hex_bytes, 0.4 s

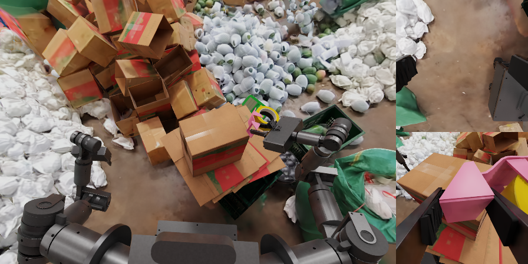R 254 862 505, -69 52 50, 63 10 77, 40. L -524 1195 478, -1 100 0, 100 1 -5, 96. Camera 2031, 1 87 49, 100 -1 0

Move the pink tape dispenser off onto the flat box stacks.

6D286B4EC87F834695FFF800800800800800800000
